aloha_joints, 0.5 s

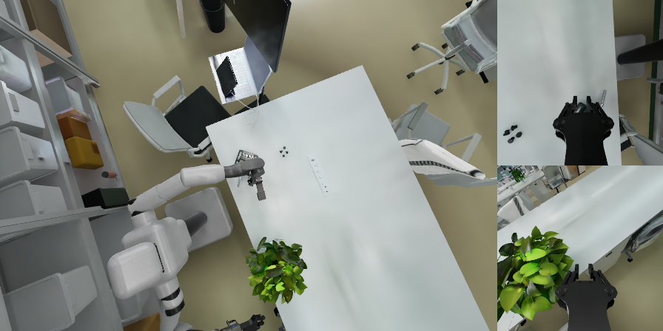R joints -43 41 71 -132 116 51 -52, 317 -546 255, 76 -34 -55, -54 -81 -24, 24. L joints -101 7 147 -33 -74 0 -80, 553 109 112, -14 -29 -95, -98 16 9, 24. Camera 518 122 1332, 4 9 -100, 92 -38 0
[-1.760, 0.114, 2.560, -0.568, -1.290, -0.005, -1.388, 0.33, -0.755, 0.723, 1.239, -2.300, 2.019, 0.894, -0.903, 0.33]

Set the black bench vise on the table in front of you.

[-1.781, 0.185, 2.599, -0.626, -1.070, -0.283, -1.366, 0.33, -0.801, 0.734, 1.259, -2.301, 2.011, 0.857, -0.881, 0.33]
